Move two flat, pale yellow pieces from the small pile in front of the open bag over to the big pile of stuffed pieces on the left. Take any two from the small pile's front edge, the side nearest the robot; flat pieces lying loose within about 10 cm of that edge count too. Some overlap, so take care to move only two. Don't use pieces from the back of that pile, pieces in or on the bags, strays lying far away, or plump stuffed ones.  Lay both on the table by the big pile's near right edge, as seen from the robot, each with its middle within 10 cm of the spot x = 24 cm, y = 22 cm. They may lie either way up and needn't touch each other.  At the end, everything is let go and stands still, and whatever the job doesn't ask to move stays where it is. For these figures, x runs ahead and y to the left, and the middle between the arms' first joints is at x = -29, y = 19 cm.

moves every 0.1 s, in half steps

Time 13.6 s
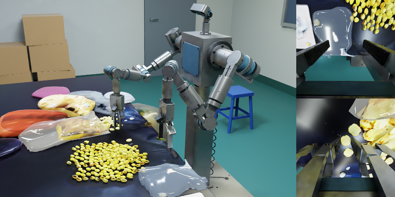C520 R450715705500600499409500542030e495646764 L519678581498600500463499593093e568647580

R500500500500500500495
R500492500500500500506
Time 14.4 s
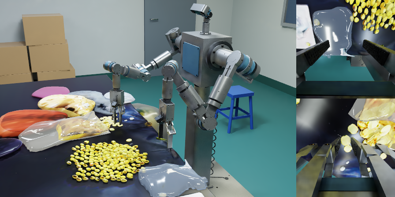C520 R450707705500600500409500542030e493644763 L519678581498600500463499593093e568647580

Re508500490
hold
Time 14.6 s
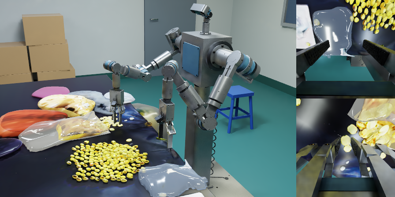C520 R450706705500600499409500542030e494644762 L519678581498600500463499593093e568647580

hold
hold
R501488496500510500500
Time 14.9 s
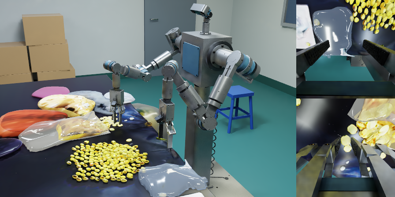C520 R450706705500600500410501543030e494644762 L519678581498600500463499593093e568647580

R503476492500518500500
R510466467498532499500
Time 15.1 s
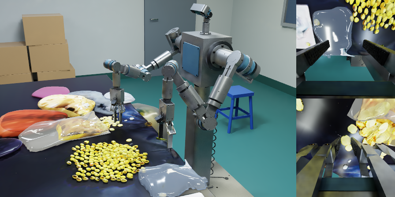C520 R451703704500600499414501552030e494642760 L519678581498600500463499593093e568647580

R515456444496546500500
R520466422495556502500
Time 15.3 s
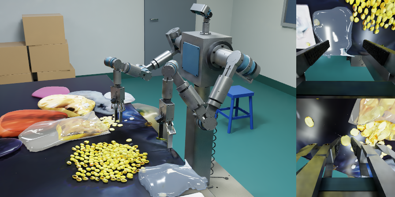C520 R452699697500600497427501568030e496639755 L519678581498600500463499593093e568647580

R525480409496562500500
R527500405494562500500
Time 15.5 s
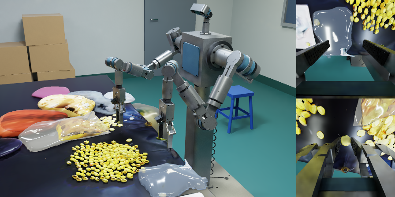C520 R455697687499600496446503584030e499636748 L519678581498600500463499593093e568647580

R525518409493562502500
R522542429496556500500
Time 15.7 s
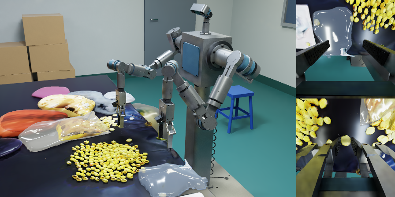C520 R458701678498600494468505594030e502634743 L519678581498600500463499593093e568647580

R518558447496548500500
R511554466497532501500
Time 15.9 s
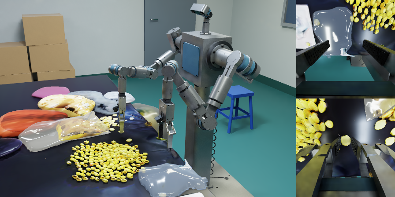C520 R459707673496600493484506598030e505634741 L519678581498600500463499593093e568647580

R504550484500520500500
R502534494500510500500
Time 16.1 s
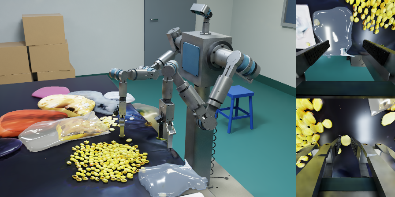C520 R459711672496600493490506599030e506634740 L519678581498600500463499593093e568647580

R501522498e494508511
R500510500500500500522e490506509
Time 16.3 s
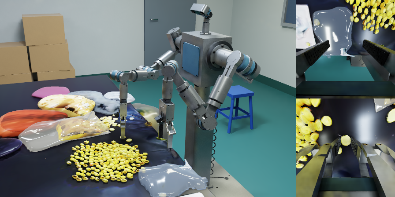C520 R461713671496600493490506599033e506635741 L519678581498600500463499593093e568647580

R499502502500500500522
R500500500500500500515
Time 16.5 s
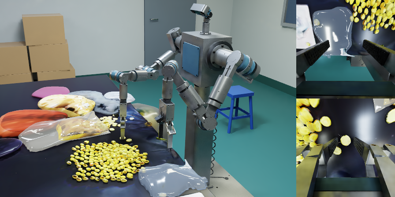C520 R460714671496600493490506599050e506635741 L519678581498600500463499593093e568647580

hold
hold
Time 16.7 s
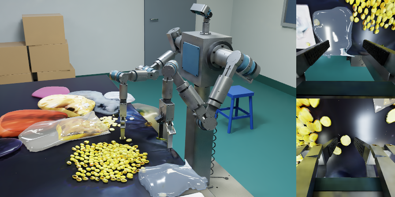C520 R460714671496600493490506599050e506635741 L519678581498600500463499593093e568647580

hold
R499484502
R501466503
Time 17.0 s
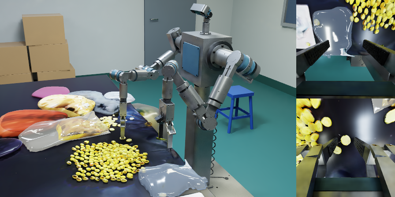C520 R460711671496600493490506599050e505634741 L519678581498600500463499593093e568647580

R503436510
R505414517
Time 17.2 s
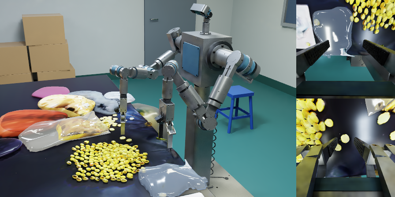C520 R461706672496600494490506599050e505634741 L519678581498600500463499593093e568647580

R505420521499500502511
R505434521500500500511
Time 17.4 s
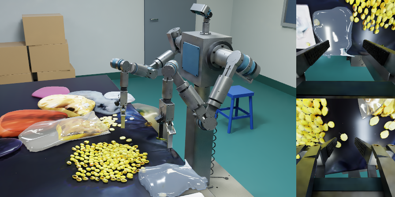C520 R461695675495600493490506599057e503633742 L519678581498600500463499593093e568647580

R503454516500500500516e481494510
R503474514500500500511e483498511
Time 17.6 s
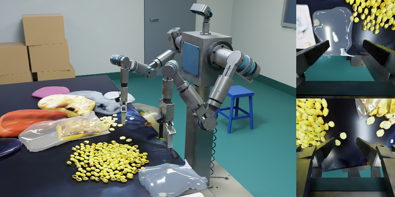C520 R462691676496600493490507599066e502633742 L519678581498600500463499593093e568647580

R500486506500500500506
hold
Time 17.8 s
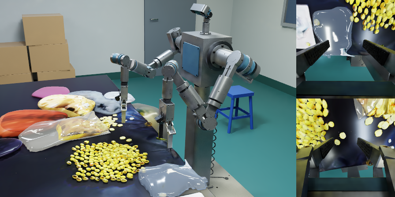C520 R462690677496600493490507599069e501632743 L519678581498600500463499593093e568647580

hold
hold
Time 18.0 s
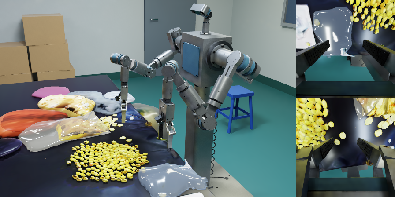C520 R462690677496600493490507599069e501632743 L519678581498600500463499593093e568647580

hold
hold
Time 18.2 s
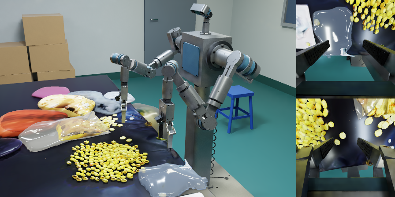C520 R462690677496600493490507599069e501632743 L519678581498600500463499593093e568647580

hold
hold
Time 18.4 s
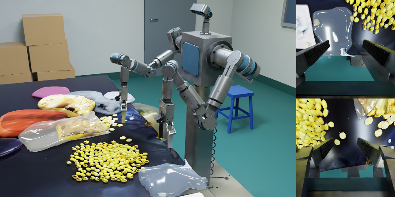C520 R462690677496600493490507599069e501632743 L519678581498600500463499593093e568647580

hold
hold
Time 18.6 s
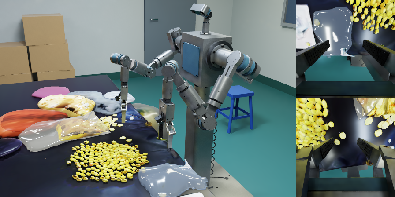C520 R462690677496600493490507599069e501632743 L519678581498600500463499593093e568647580

hold
hold
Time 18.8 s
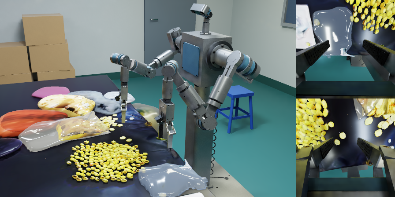C520 R462690677496600493490507599069e501632743 L519678581498600500463499593093e568647580

hold
hold
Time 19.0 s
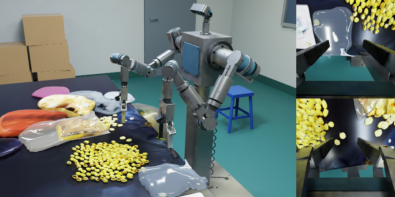C520 R462690677496600493490507599069e501632743 L519678581498600500463499593093e568647580

done
